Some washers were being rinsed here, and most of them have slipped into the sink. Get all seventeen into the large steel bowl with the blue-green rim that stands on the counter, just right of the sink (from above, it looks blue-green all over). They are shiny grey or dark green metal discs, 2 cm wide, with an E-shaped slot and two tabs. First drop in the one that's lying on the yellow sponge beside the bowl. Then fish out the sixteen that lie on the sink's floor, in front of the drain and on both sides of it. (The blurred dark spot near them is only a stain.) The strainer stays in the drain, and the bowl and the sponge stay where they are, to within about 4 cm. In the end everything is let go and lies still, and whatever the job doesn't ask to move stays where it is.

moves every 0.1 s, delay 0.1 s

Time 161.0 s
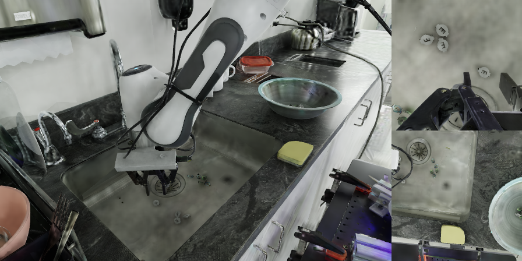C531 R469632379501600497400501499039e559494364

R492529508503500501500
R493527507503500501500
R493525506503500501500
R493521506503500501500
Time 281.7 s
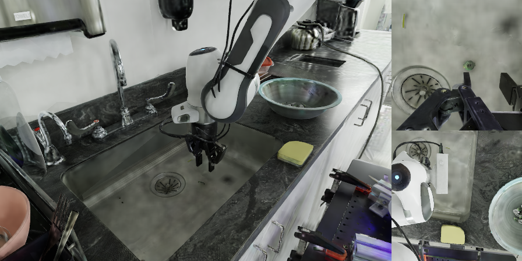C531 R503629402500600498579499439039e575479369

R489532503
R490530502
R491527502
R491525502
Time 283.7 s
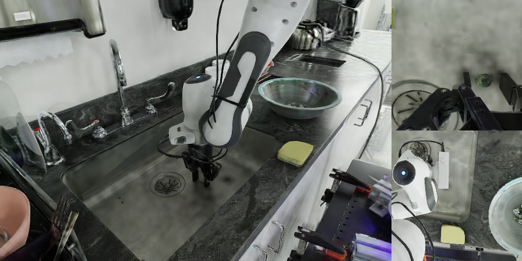C531 R500644403500600500579500439039e566490374

R502498499
R502498500
R502498500
R502498500
R502498500
R502498499
R502498499
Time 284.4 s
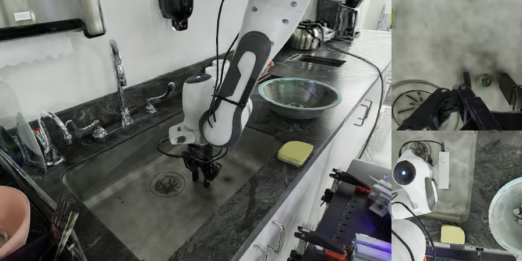C531 R500644403500600499579500439039e566490374

R502498499
R502498499
R502498499
R502498499
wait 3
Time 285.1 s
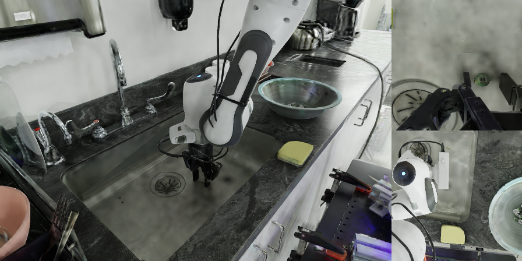C531 R501644402500600499579500439039e567489374

hold
hold
R499501500500500500460
R499501500500500500460
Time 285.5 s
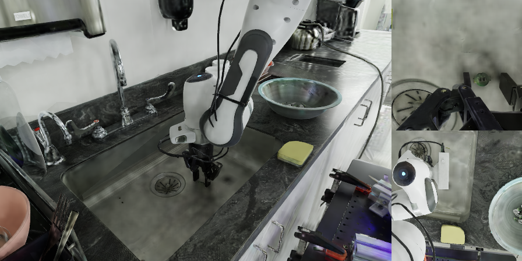C531 R501644402500600499579500439036e567489374

R499501500500500500464
R499501500500500500473
R500501500500500500479
R500501500500500500479
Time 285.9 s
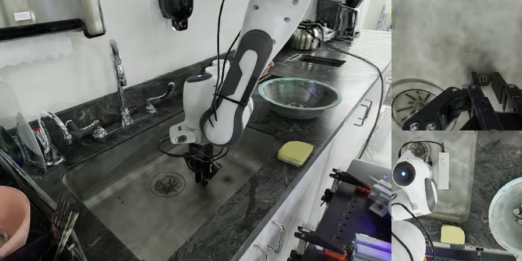C531 R501644402500600499579500439020e567489374

R500501500500500500479
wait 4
R500486500
R500471500
R507448505
R516430509
R530421516
R541419521
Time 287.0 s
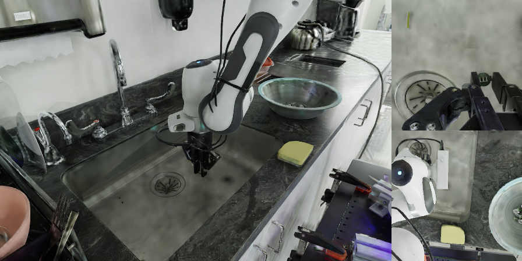C531 R501630405499600500579501438020e574481372

R537441514
R541447514
R544450514
R549447519
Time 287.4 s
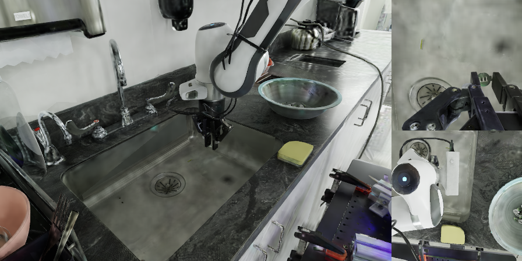C531 R512613413500600502579501439020e588470368

R554443525
R557442528
R559443529
R552452524
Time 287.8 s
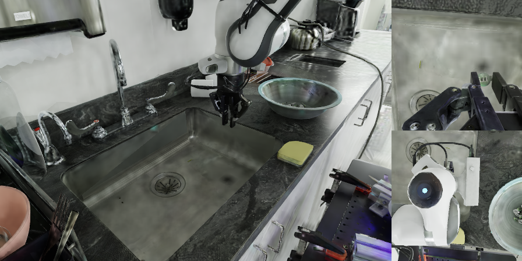C531 R527597424501600502579500439020e601463363

R545461518
R538469514
R534474513
R533477515
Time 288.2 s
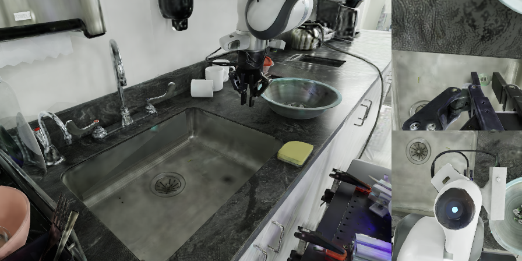C531 R540587431502600502579500439020e610459358

R534478517
R535479518
R535481518
R535484519
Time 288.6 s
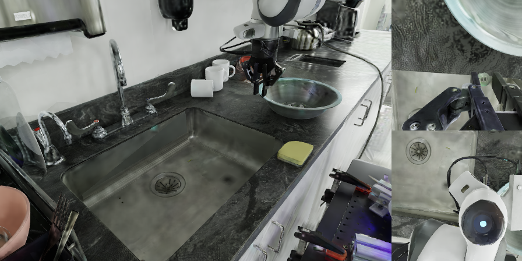C531 R550583438502600502579500438020e614459356

R536487519
R536492520
R536496521
R535504520
